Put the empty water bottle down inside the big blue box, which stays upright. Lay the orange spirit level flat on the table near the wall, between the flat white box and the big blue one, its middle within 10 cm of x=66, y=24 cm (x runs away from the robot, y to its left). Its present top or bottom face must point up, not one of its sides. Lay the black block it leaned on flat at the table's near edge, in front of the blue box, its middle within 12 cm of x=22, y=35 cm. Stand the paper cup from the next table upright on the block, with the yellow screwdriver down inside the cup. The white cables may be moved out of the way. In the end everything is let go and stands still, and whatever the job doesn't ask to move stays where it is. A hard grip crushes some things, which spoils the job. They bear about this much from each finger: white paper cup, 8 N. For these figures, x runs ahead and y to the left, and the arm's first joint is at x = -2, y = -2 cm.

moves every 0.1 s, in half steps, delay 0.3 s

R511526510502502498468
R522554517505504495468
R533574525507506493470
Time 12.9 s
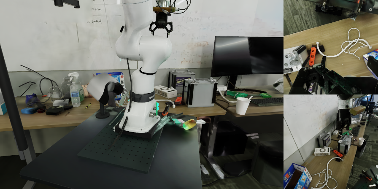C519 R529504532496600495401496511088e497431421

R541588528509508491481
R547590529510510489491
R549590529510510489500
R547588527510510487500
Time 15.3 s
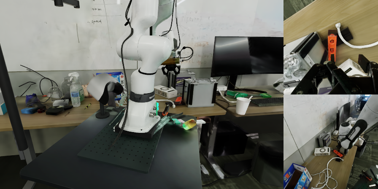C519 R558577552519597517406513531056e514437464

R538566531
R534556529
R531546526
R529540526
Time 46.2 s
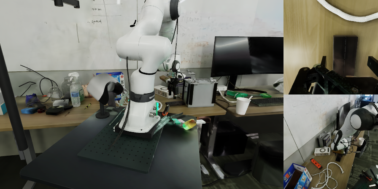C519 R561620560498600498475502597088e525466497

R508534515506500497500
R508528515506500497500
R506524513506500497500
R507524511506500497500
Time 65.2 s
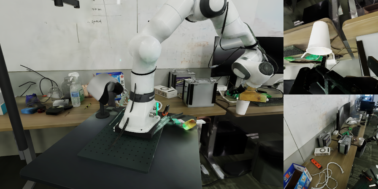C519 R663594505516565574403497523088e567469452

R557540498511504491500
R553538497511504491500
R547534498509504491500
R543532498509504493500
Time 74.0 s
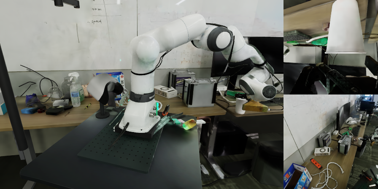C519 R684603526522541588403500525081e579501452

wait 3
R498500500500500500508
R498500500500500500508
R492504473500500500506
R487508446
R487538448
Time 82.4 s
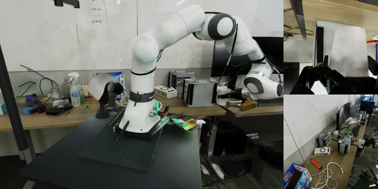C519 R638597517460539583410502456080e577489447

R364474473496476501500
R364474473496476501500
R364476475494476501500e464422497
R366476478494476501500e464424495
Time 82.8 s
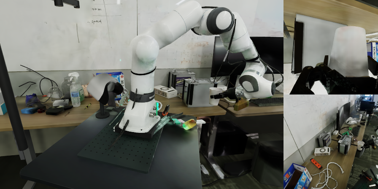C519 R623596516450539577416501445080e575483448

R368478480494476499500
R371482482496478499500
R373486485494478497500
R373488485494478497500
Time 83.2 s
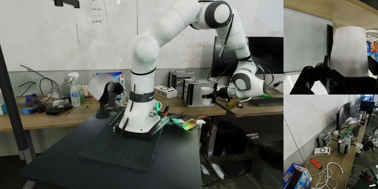C519 R607596516441539571423500436080e572477449

R372490489494478497500e464440495
R372490491494478497500e467444493
R376490491494478497500
R379488487495478495500
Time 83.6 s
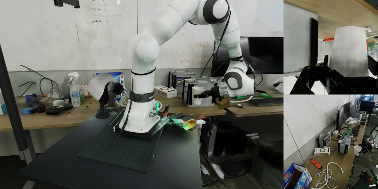C519 R592595516435538566429501429080e570472450

R379488485495478495500
R379490483495476495500e469452492
R377490485495476495500e471456490
R379490485495476495500
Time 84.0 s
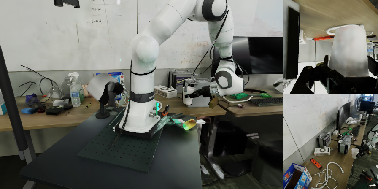C519 R577596519429538559436500423080e567469451

R381490484495478495500
R384492480495478495500
R384494480495476495500e475466493
R384494480495474495500e479468491
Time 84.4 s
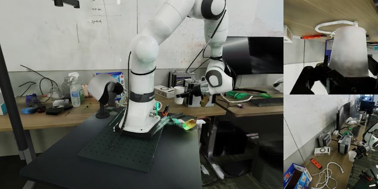C519 R561596521423538552444501417080e565466451

R383494482495474495500
R386494480494476497500
R388496479494478497500
R388496477495476495500e484478496
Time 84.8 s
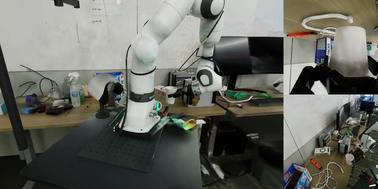C519 R546597523419538544453501412080e564464452

R388498479495476493500e489482494
R390498481495476495500
R390500481492478497500
R392504479492478497500
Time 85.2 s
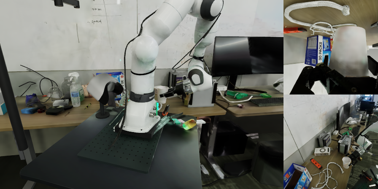C519 R531597525415538536462502408080e563464454

R392508479492476497500e506508503
R389510483492476497500e510516503
R389508485492476499500
R393508485494478499500
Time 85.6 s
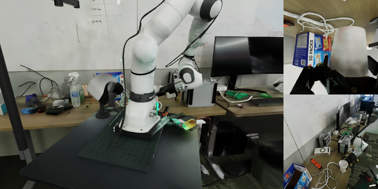C519 R516596526412539528471503404080e563464455

R395508484494478499500e514526514
R393510483494476497500e514530518
R393510485494476497500
R391510485494476497500
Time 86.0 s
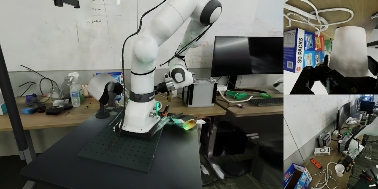C519 R501597528410539519481502402080e564467458

R393512485494476497500
R393512485492476497500e500534544
R393512485493476495500e498536546
R395512488494476497500
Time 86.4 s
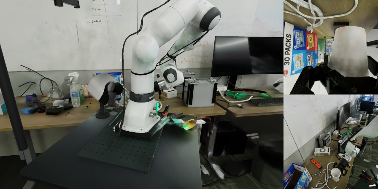C519 R486597529408539510490503401080e565472462

R396512490494478497500
R398514492496478497500
R400514496497476495500
R400512496497476495500
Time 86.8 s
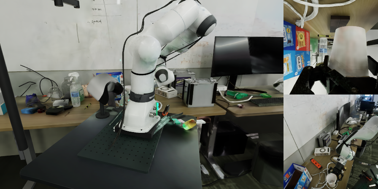C519 R471598530408539500501502400080e565476469

R399512498497476495500
R402512497497476495500
R407514497497478495500
R432512495497482495500
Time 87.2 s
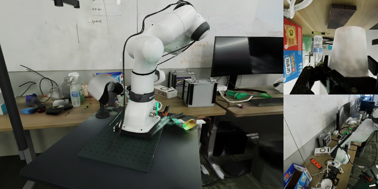C519 R456599531408539491510502401080e561481479

R444512494497484495500
R455512492497486495500
R461510491497488495500
R463510489497488495500
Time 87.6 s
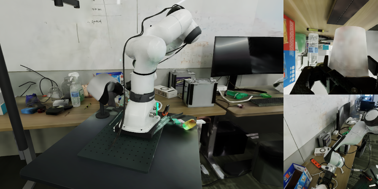C519 R443599533410539483519502402080e555485488

R467510487497488495500
R472508486497490495500
R476508487497490495500e486510516
R478508485497490495500
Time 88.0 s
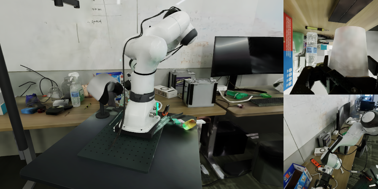C519 R437600534410539480523502403080e552487492

R478508485497490495500
R478506485497490495500
R484506484497492495500
R488506484497492495500
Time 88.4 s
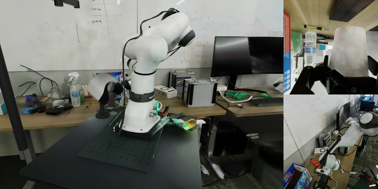C519 R433600534411539477525501403080e550488494

R494506483497494495500
R496506481497494495500
R498504482497494494500
R498504482499494494500
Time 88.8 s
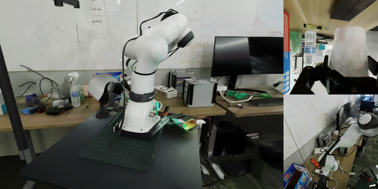C519 R431601535411539476526501403080e549489496

R498504482499494496500
R498502484499496496500
R500502486
R503502490
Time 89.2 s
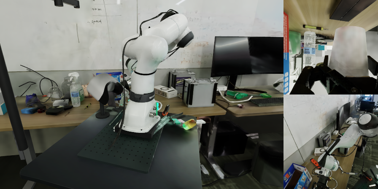C519 R431601534411539475527501404080e549489496

R505502493
R506500497
R508500499
R508500499
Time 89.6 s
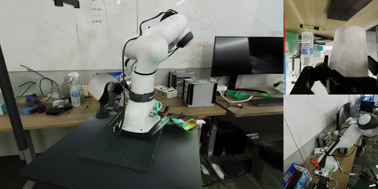C519 R430601533412540474528500404080e548489496

R506500499
R504500499
hold
hold
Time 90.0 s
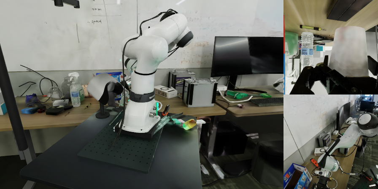C519 R430601533412540474529500404080e548489496

hold
hold
hold
hold
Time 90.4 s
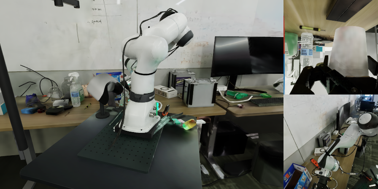C519 R431601532413541474529500404080e548488496

R500500502
R500526500
R500546500
R496558501
R489560505
R485556508503498505500
R482550512505498507500
R484544512505498507500
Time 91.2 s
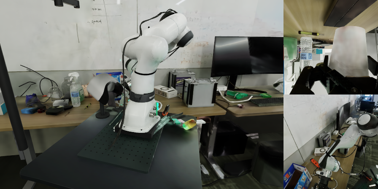C519 R433606531413542474528497404080e548490497

R484536514505498507500
R486532510503498505500
R487530506503498505500
R490530503503498505500
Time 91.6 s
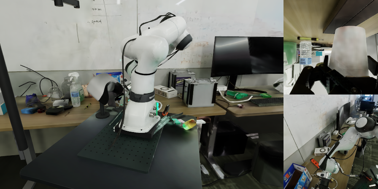C519 R433611531413542474528497404080e547494498

R490530501505498505500
R490526503505498505500
R487520504505498505500
R487516506505498505500
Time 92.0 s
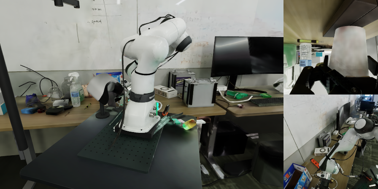C519 R433614530413542473528497404080e547496499

R489514509505498505500
R489514509503498505508
R489514509503498505508
R489512507503498505506
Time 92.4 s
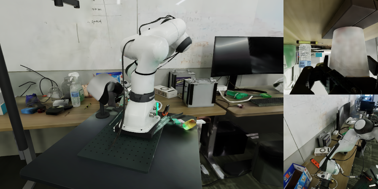C519 R433615530413542474528497404080e547497499

R492510503
R494506501
hold
hold
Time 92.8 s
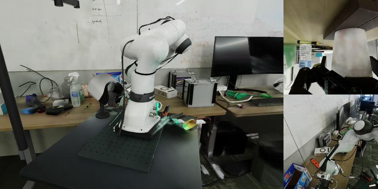C519 R432616531413541474528499404088e547499500

R502496498
R504494499
R503494496
R503494496
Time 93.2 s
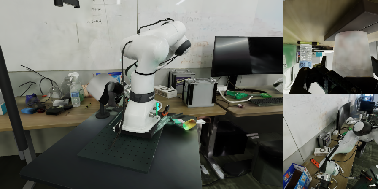C519 R431617531412540474528500404088e547501500

R503494496
R503494496
R503494496
R503494496
R503494496
R503494496
R503496496
R501496496
R501498496
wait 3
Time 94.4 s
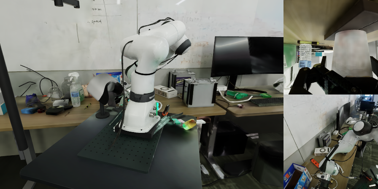C519 R431617531412540473529500404088e547500500

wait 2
R514500502
R528500502
R553488509
R575476514
R586468520
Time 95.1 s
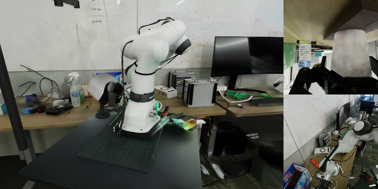C519 R432616531412540473529500404088e547500500

R582440519499504490500
R571414516498508482500
R542384506496514471500
R519360496495518463500
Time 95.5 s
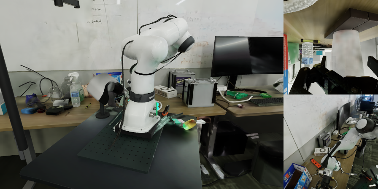C519 R441613534412540475528500404088e551495496

R491358495494522455500
R477366493495524447500
R460394495497524447500
R452420499499524449500
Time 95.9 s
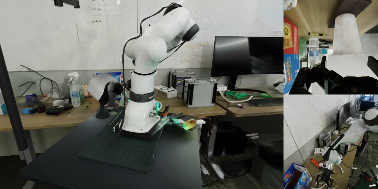C519 R446596537413546480520496402088e551478488

R442450508498524453469
R435468521500524458469
R427478530501524462472
R420482540503524466482
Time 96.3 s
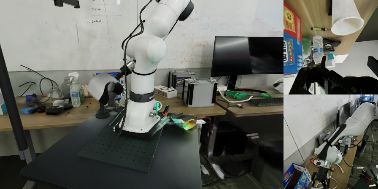C519 R438578536423563486509489401087e537455480

R413482545502524468492
R410480552502524470500
R408478556504524472500
R405478558504524472500
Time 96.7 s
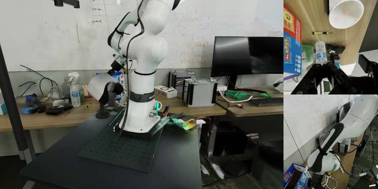C519 R427576536435576491498486401057e520446478

R405478558506524473500
R404478555504524472500
R400480553504524474500
R398482551503524476500
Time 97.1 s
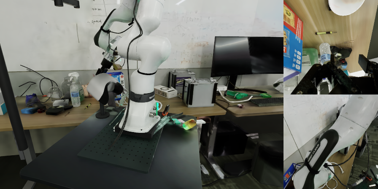C519 R413575539447585494487486402057e502443478

R399486547501524476500
R399490543497522475500
R400496541495522475500
R395502542495522475500
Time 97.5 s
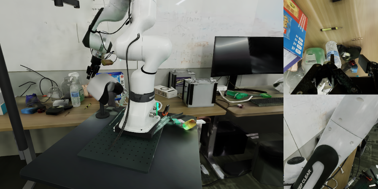C519 R399572544460592501476491403057e488443476

R393512542495522475500
R397520542495520477500
R418526539494516483500
R426528538496512485500
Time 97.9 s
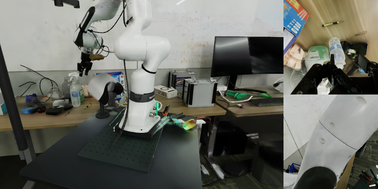C519 R386567546474596504465494406057e478445475

R437530536496512485500
R441528534496510485500
R444528529498510488500
R450528525497508490500
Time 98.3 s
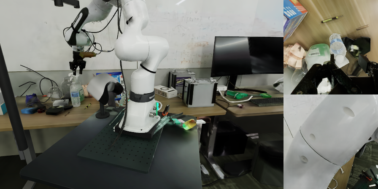C519 R376566549483598504458497409057e469450478

R457530522499506492500
R461530521499506492500
R465530521499506492500
R465528519499506492500
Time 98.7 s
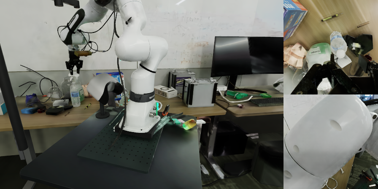C519 R370566551488599504454498411057e464455480

R465528517499504492500
R472530516499504494500
R476532515
R482532514
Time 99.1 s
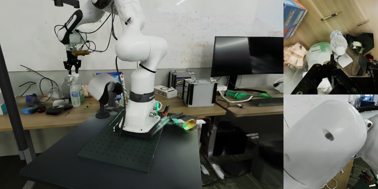C519 R367566552492600504452499412057e461457481

R486532514
R488530513
R486530510
R487528508
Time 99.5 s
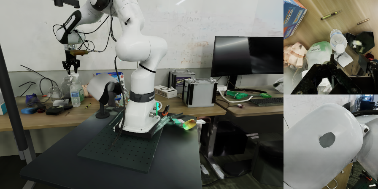C519 R366566552493600503451499413057e459459482

R489522505
R494510503
hold
R502494502
